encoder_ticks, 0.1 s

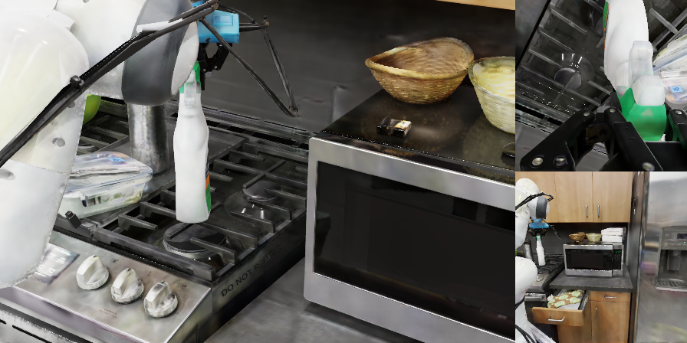R joints 22 29 32 -78 -13 125 -7, 522 586 361, 17 32 -93, -87 50 1, 35. Camera -33 -549 768, 47 78 -41, 86 -52 0
2302,2381,2416,1161,1904,3473,1970,35

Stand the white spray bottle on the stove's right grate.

2306,2385,2421,1179,1900,3472,1955,0
